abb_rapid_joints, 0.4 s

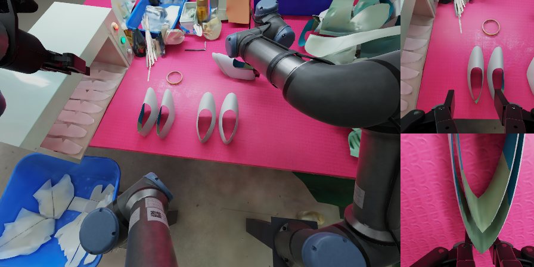R joints -68 -135 -70 -72 85 -50, 733 -186 48, -7 -13 -99, 95 -32 -2, 20. L joints -45 -55 -110 -85 70 41, 379 370 428, 47 -1 -88, -1 -100 1, 48. Camera 88 0 764, 38 9 -92, 10 -99 -6
T_ROB_R: MoveAbsJ [-68.1,-134.6,-69.7,-72.1,84.6,-50.5], vmax, fine, tool0;
T_ROB_R: g_MoveTo 19.9;
T_ROB_L: MoveAbsJ [-44.8,-55.2,-110.2,-84.8,70.1,41.4], vmax, fine, tool0;
T_ROB_L: g_MoveTo 47.8;

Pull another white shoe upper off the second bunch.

T_ROB_R: MoveAbsJ [-68.9,-131.7,-68.6,-76.0,84.5,-51.3], vmax, fine, tool0;
T_ROB_R: g_MoveTo 0.0;
T_ROB_L: g_MoveTo 48.1;
